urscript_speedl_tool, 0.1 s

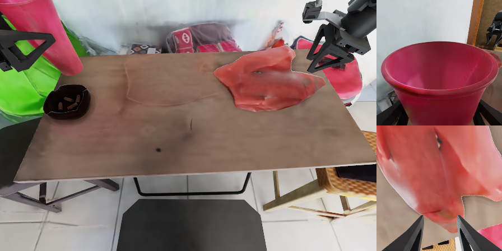R 311 280 341, -20 98 8, 29 -2 96, 44. L -291 197 331, 79 10 61, 61 2 -79, 75. Base. Camera 361, 1 87 49, 100 -1 0

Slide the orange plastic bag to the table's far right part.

speedl(in_tool([-0.209, 0.020, -0.054, -0.03, 0.14, 0.48]), a=5) # right
rq_move(143) # right
speedl(in_tool([0.026, 0.091, 0.215, 0.07, 0.01, 0.02]), a=5) # left
rq_move(81) # left
set_base([0.000, 0.000, 0.00])
